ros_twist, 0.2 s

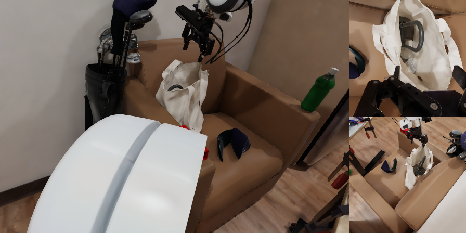R 781 44 193, 21 0 -98, 98 -7 21, 88. Camera 279 680 482, 53 -60 -60, -70 -71 9

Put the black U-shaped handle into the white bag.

twist: {linear: {x: 0.005, y: -0.002, z: 0.001}, angular: {x: 0.00, y: 0.00, z: 0.00}}
gripper: {position: 0.088}
